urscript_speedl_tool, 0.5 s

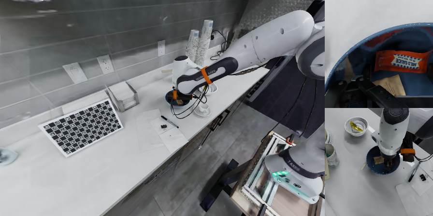R 122 591 566, 7 100 -1, -99 7 12, 78. Camera 601, 1 74 67, 100 -1 0

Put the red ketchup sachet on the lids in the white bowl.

speedl(in_tool([-0.001, 0.001, -0.003, -0.01, 0.00, 0.00]), a=5)
rq_move(97)
